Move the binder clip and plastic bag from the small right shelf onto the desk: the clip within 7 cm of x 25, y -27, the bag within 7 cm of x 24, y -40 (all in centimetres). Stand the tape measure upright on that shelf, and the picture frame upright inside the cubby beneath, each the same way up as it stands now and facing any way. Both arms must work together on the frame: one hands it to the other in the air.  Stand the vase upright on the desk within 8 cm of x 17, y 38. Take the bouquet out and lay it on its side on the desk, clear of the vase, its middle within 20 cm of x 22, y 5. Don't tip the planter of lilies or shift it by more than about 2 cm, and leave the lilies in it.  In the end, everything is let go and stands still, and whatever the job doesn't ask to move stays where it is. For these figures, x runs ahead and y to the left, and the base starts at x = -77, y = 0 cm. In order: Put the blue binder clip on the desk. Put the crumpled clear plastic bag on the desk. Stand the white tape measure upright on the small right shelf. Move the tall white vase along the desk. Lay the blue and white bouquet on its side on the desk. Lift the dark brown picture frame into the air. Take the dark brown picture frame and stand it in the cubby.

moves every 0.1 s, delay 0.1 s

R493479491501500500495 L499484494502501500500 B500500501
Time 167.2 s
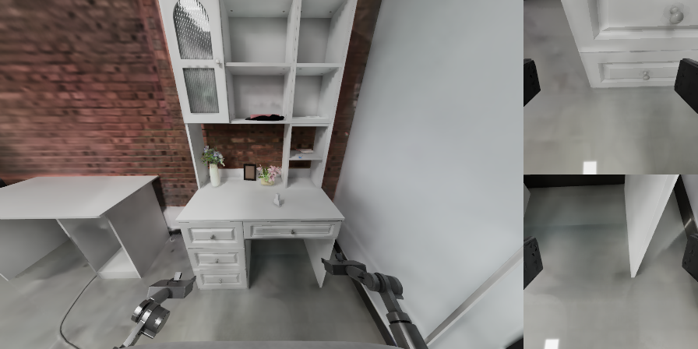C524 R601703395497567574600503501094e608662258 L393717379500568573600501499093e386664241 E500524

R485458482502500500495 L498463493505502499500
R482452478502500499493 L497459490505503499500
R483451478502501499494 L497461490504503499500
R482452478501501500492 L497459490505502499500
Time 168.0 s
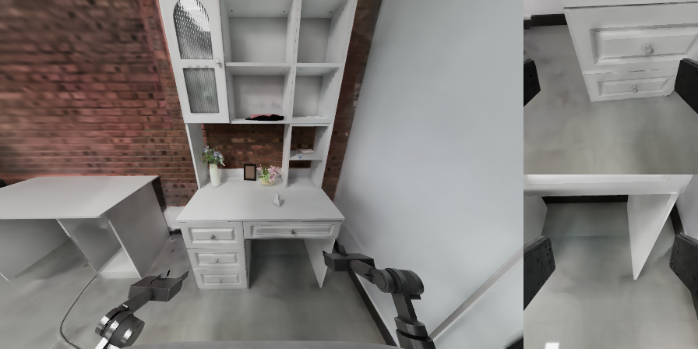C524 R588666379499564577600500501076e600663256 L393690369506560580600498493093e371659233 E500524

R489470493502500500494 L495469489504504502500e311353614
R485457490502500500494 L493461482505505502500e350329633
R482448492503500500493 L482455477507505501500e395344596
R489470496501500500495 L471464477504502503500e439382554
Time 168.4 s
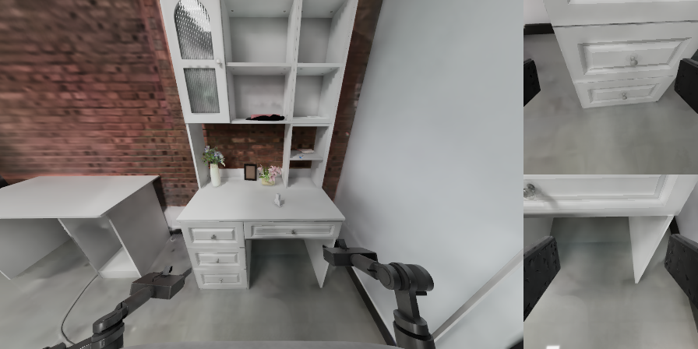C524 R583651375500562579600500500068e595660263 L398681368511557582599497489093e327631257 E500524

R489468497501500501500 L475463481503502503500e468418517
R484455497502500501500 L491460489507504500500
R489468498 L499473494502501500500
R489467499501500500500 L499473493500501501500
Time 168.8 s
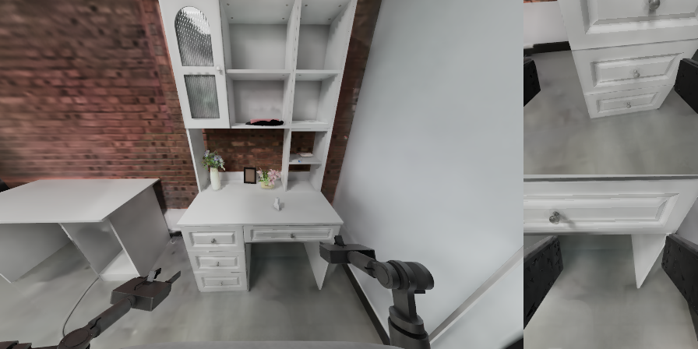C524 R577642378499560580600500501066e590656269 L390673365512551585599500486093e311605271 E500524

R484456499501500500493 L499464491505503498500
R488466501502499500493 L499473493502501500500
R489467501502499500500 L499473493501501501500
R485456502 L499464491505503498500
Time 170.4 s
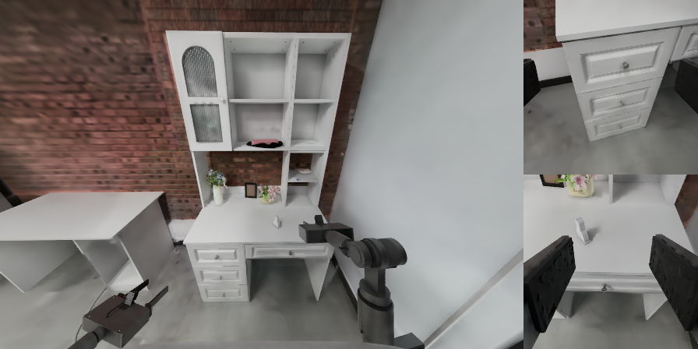C525 R552621380496551586600499505048e573650283 L387670342523537590597501475093e303598258 E500524

R489466504 L499475494
R497490500e503492507 L500490500
Re504500506 L500496503
L500497503
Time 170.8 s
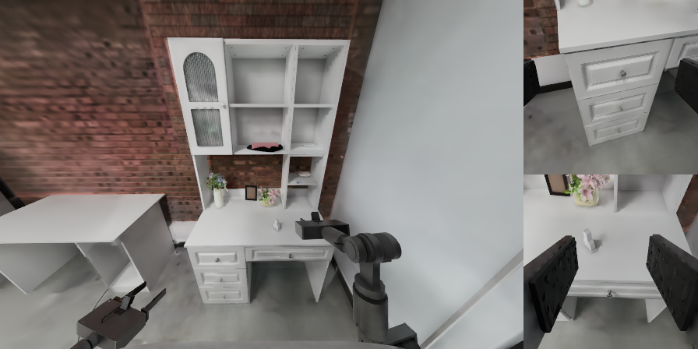C524 R553620382495550586600500506045e576650287 L390671339524535591597501475093e307600255 E500524

R500498499 L500496503
L500496503
L500498502
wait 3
B505501498
B510501497
B515502495
B518503495
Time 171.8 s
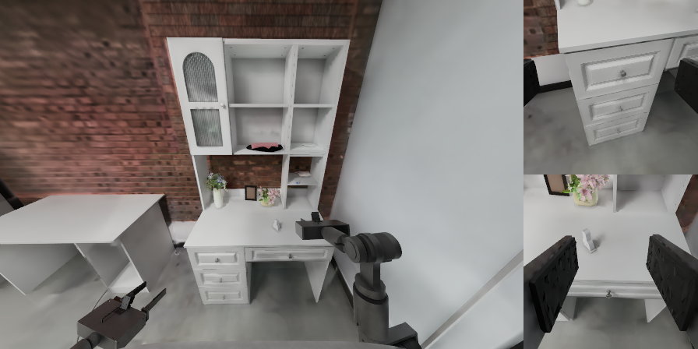C524 R553620382495550586600500506045e577650288 L390671339523535591597500475093e307600256 E500524

B519503494
B519504494
B518504494
B518504494
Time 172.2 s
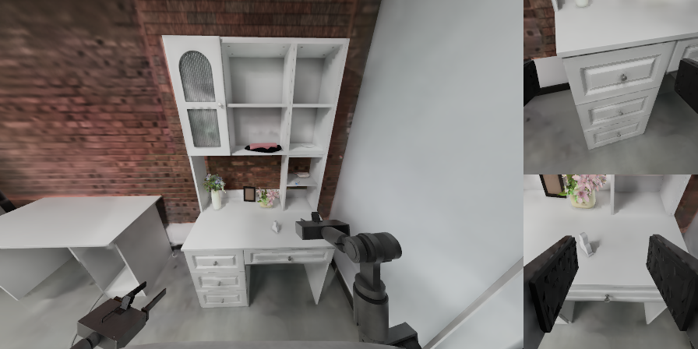C524 R548616383495550586600500506045e572647289 L386667339523535591597500475093e303596255 E500524

B518503494
B518503494
B519503494
B519504494
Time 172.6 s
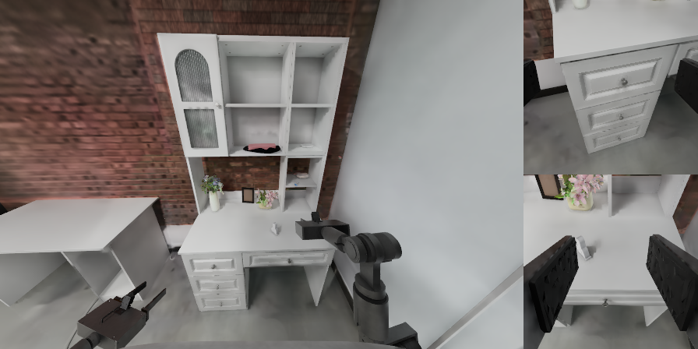C524 R554617382496550586600500505045e577648288 L391669340524535591597500474093e308597258 E500524

B519504494
B519504494
B518503494
B518503494
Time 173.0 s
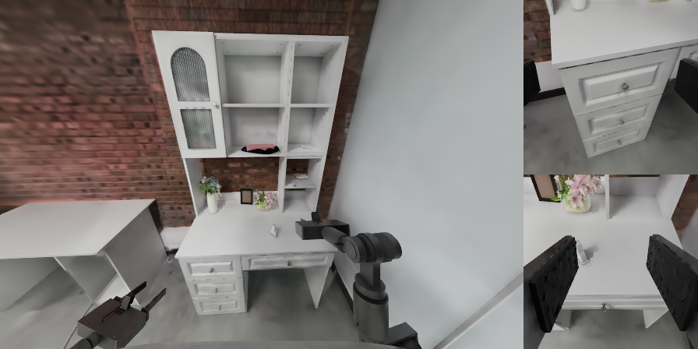C524 R552617381496550586600500505045e576648287 L390668340524535591597501474093e306597257 E500524

B518503494
B518504494
B519504494
B519504494
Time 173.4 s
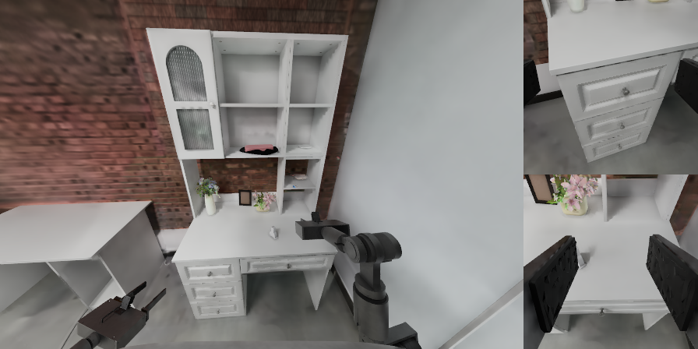C524 R552620382496550586600500505045e575651288 L389671341524535591597500474093e306600258 E500524

B519504494
B518504494
B518503494
B518503494
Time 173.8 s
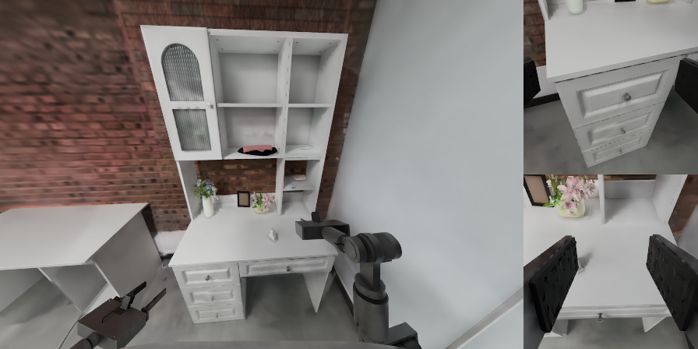C524 R556617384495550586600500506045e579648290 L393668342524535591597500474093e310597259 E500524

B518503494
B519504494
B519504494
B519504494
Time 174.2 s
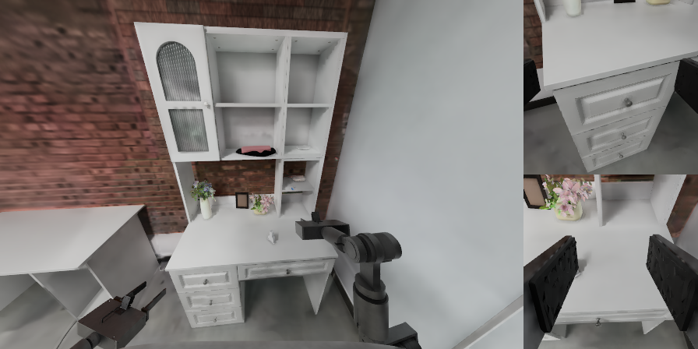C524 R552618382496550586600500505045e576648288 L390669340524535591597500474093e306598257 E500524

B519504494
B518503494
B518503494
B518503494
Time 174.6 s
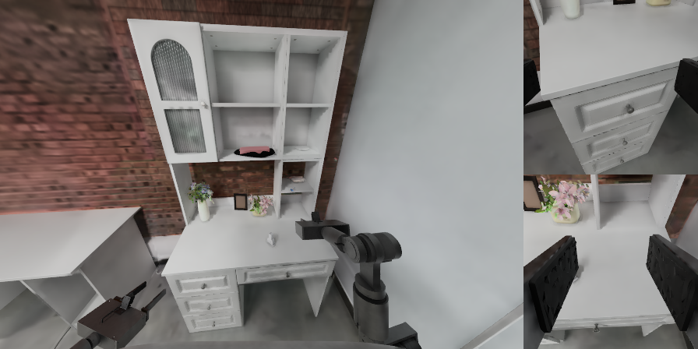C524 R554620382496550586600500505045e577651287 L392672341525535590596500474093e308601258 E500524

B518504494
B518504494
B518504494
B518504494
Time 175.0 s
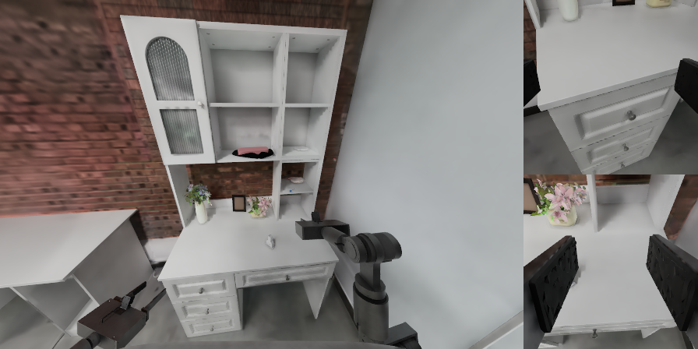C525 R553620381496550586600500505045e576651287 L390671340524535591597500474093e307600257 E500524

B519503494
B519503494
B519503494
B519504494
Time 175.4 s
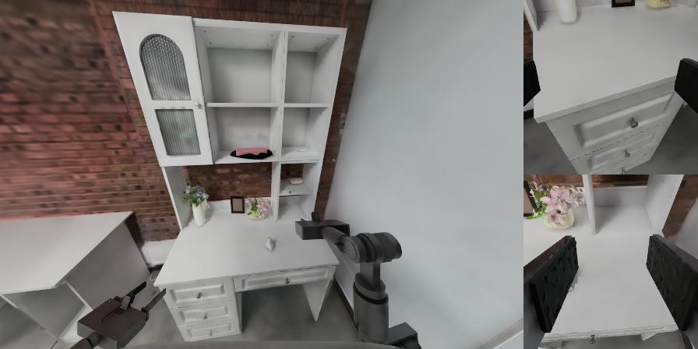C525 R551620381496550586600500505045e574650287 L389671340525535590596500473093e305600258 E500524

B518504494
B518504494
B518504494
B518503494
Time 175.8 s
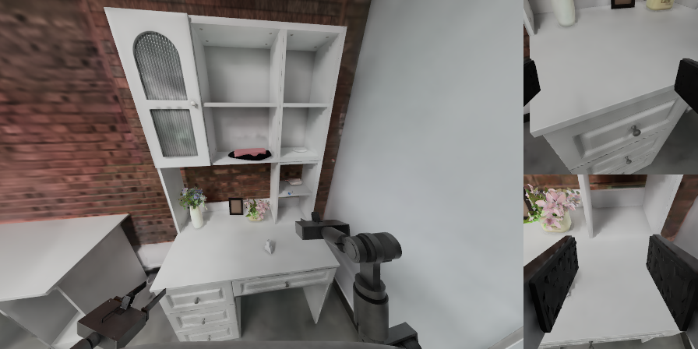C524 R551617382494550586600500507045e576647288 L389668338523535591597500475093e307597254 E500524

B518503494
B518503494
B519503494
B519503494
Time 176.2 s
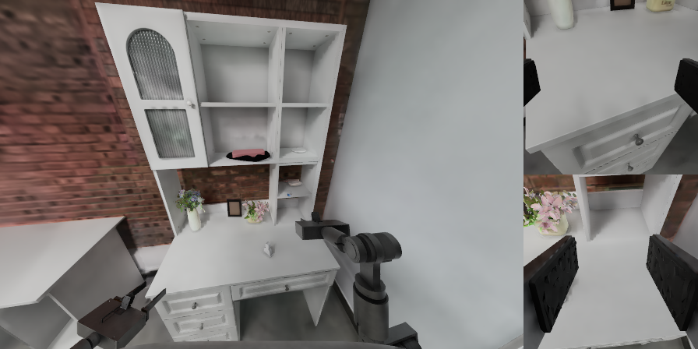C524 R555615384495550586600500506045e579646290 L393666342524535591597500474093e309595259 E500524

B519504494
B519503494
B518503494
B518503494
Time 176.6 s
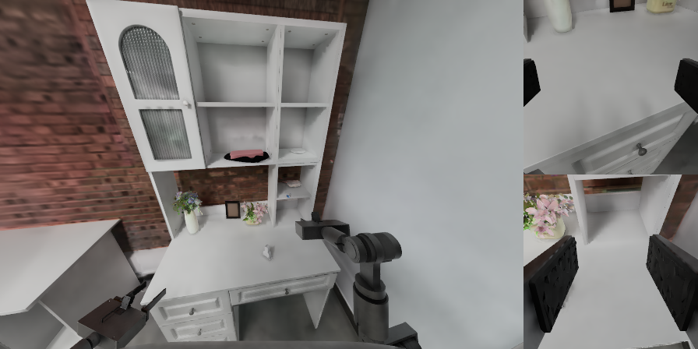C524 R551619383495550586600500507045e576649289 L389670339523535591597501475093e307599255 E500524

B518503494
B518503494
B518503494
B518503494
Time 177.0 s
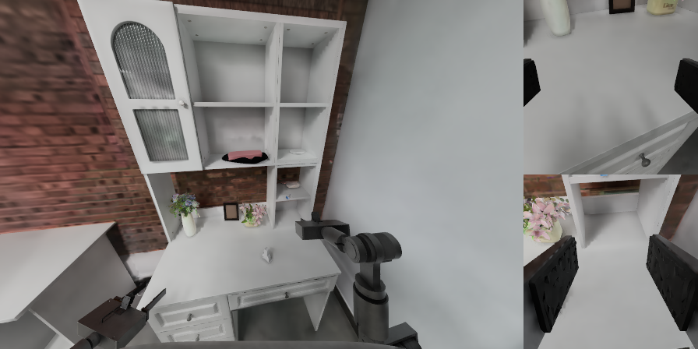C524 R552616379496550586600500505045e575646285 L389667338524535590597501474093e305596256 E500524

B519503494
B519503494
B519503494
B519503494
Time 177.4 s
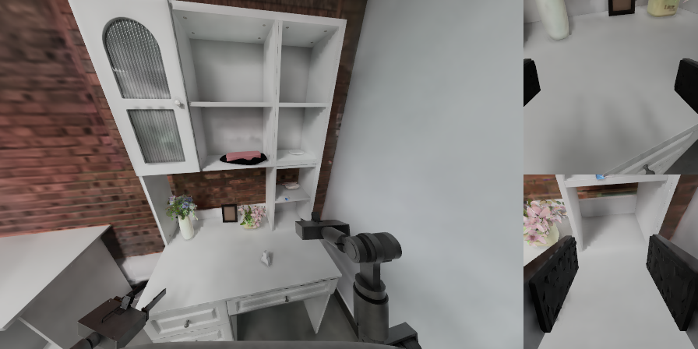C524 R554618382495550586600500506045e578649288 L391669340524535591597501475093e308598257 E500524

B518503494
B518503494
B518502494
B518502494
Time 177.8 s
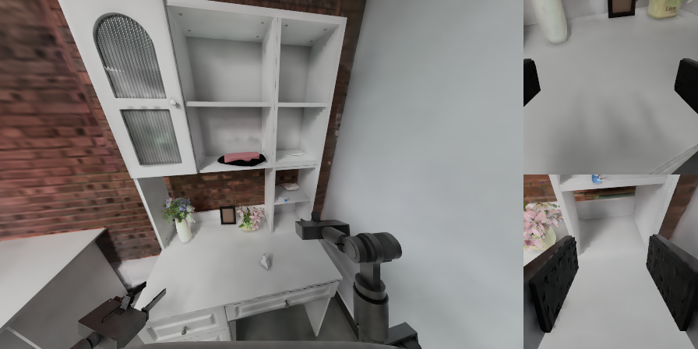C524 R549618384495550586600500506045e574649291 L387669341523535591597501475093e304598258 E500524

B519502494
B519502494
B519502494
B519502494
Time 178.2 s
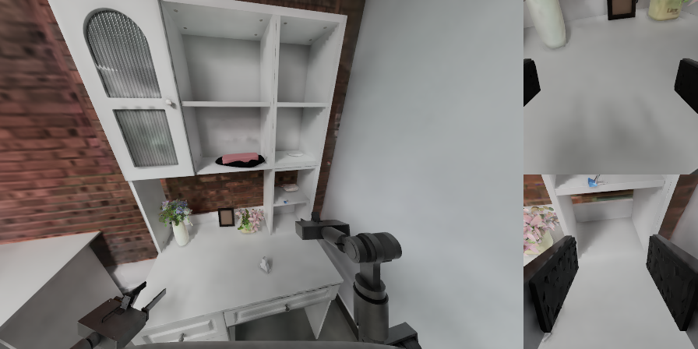C524 R552615381495550586600500506045e575646287 L389666339524535591597501475093e306595256 E500524

B519501494
B519501494
B519501494
B518501494
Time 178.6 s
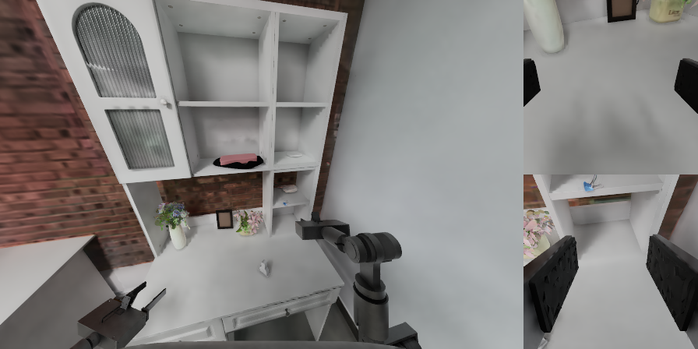C524 R555616383495550586600500506045e578647289 L392668340523535591597501475093e309596257 E500524

B518501494
B518501494
B519501494
B519502494
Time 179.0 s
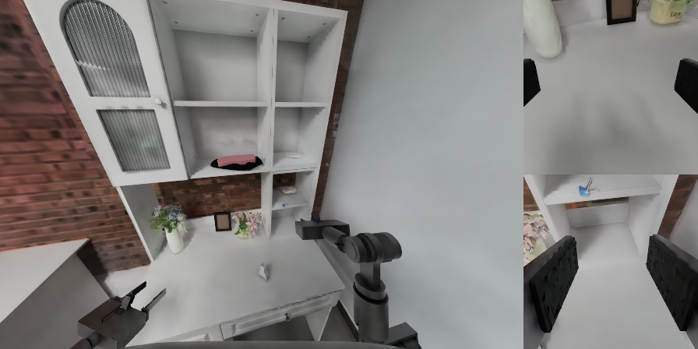C525 R553619384495550586600500506045e577649290 L391670341523535591597501475093e308599257 E500524

B519502494
B519502494
B519501494
B519501494
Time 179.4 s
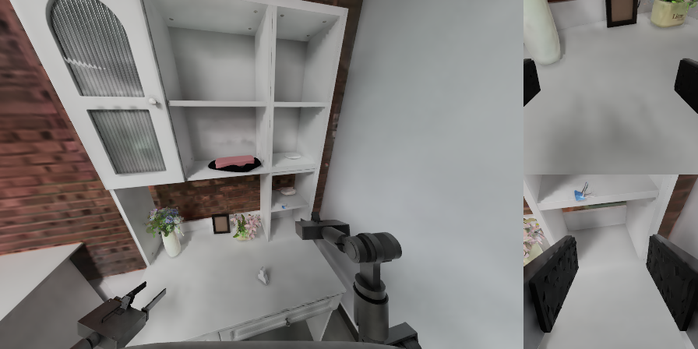C525 R551619380497550586600500504045e573650286 L388670341525535590596501473093e303599259 E500524

B519501494
B518501494
B518501494
B518501494
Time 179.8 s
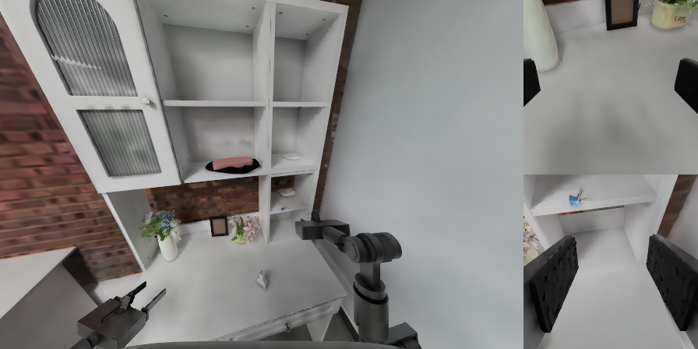C525 R553621384496550586600500505045e576652290 L390672342524535591597501474093e307601259 E500524

B519501494
B519501494
B519502494
B514501496
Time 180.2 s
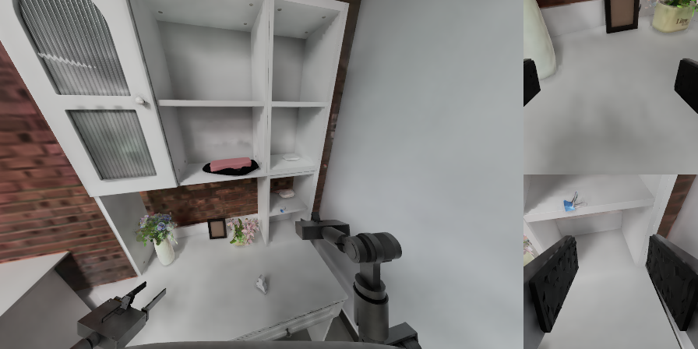C525 R553620381495550586600500506045e577651287 L391671339524535591597501475093e308600255 E500524

B509500497
hold
hold
hold
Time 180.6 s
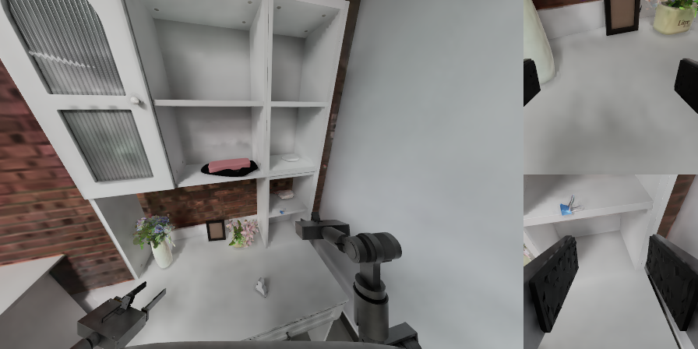C525 R554620380497550586600500504045e576651286 L390672340525535590596501473093e306601259 E501525

hold
hold
E571564
E571564
E529525
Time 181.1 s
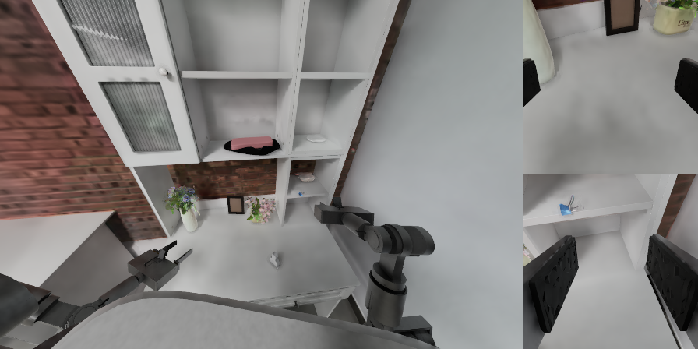C532 R571614369509550586600500490045e580645273 L404665352537535586592501460093e310594283 E509533

hold
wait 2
R499500502e500499500
R496503508500502501500e499498502
R492507515500504502500e499497505
